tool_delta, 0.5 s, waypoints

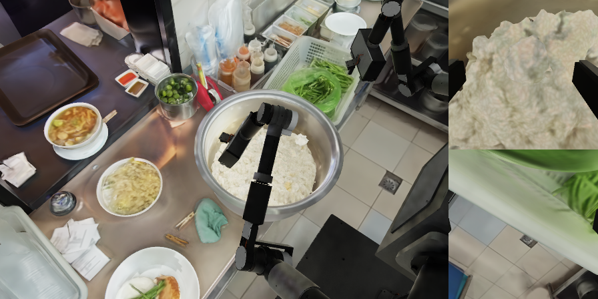R 454 877 835, -3 100 1, -6 -1 100, 82. L 9 925 562, -29 94 17, 48 -1 88, 60. Camera 1043, 0 85 53, 100 0 0

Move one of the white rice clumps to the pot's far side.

R502500498500500500500 L489506548500501499499
